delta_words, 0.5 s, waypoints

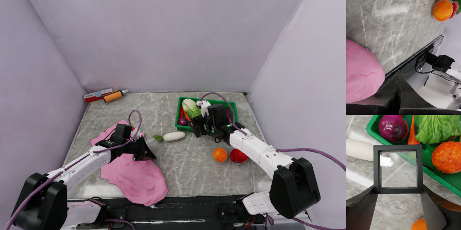R 142 680 449, -36 67 65, 88 3 47, 68. L -87 706 304, 74 64 22, 63 -77 12, 0. Camera 823, 0 79 62, 100 -1 0

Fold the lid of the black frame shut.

R right 65 down 7 away 67 tipnear 4 cw 18 tipright 1 close 10 L right 1 up 1 tipaway 0
